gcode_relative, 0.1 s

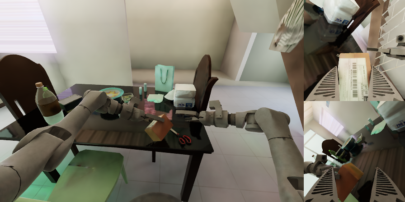R 470 -158 173, 54 77 -33, 37 -57 -73, 119. L 471 -12 131, 17 -85 -50, -55 -51 66, 94. Base. Camera -117 24 623, 86 0 -51, 0 -100 0

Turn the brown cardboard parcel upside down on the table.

T1 G91 G1 X0.4 Y7.4 Z1.7 A2.7 B1.9 C-0.4 S118.6
T2 G91 G1 X5.1 Y5.5 Z2.7 A-2.1 B1.8 C2.5 S70.2
